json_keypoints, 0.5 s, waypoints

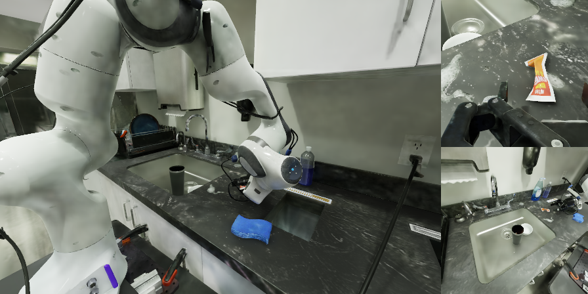R 529 -152 44, 55 66 -52, 77 -64 0, 84. Camera -101 -460 400, 79 54 -27, 56 -83 -1
{"arm": {"points": [463.6, -231.1, 105.8, 489.5, -118.8, 43.9, 569.2, -185.5, 43.5]}}

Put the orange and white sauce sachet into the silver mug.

{"arm": {"points": [484.2, -215.3, 90.1, 507.8, -101.5, 30.2, 589.2, -165.8, 29.8]}}
